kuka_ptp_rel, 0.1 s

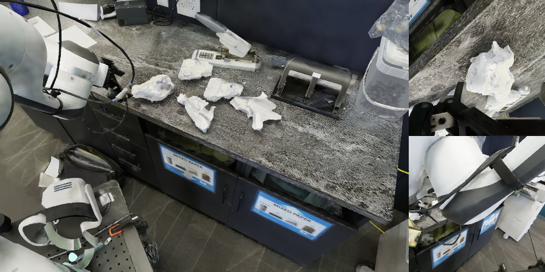R joints 42 9 17 -130 -73 153 131, 352 517 124, 59 22 -77, 7 95 32, 88. Camera 281 -221 758, 27 53 -81, 89 -46 0

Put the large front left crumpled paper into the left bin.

PTP_REL {A1 -0.09, A2 2.08, A3 -0.44, A4 1.40, A5 -1.79, A6 0.22, A7 1.16}
